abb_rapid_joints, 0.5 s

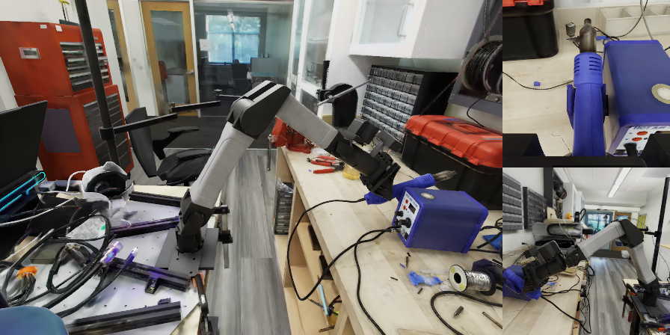R joints 17 121 87 3 23 13, 563 111 90, 87 -14 -48, -16 -99 0, 35. Camera 131 -487 467, 4 90 -44, 100 -4 3
MoveAbsJ [16.8,120.8,87.0,2.8,22.6,13.0], vmax, fine, tool0;
g_MoveTo 35.2;

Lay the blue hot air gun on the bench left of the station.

MoveAbsJ [16.9,116.9,87.4,4.4,23.2,12.9], vmax, fine, tool0;
g_MoveTo 0.0;
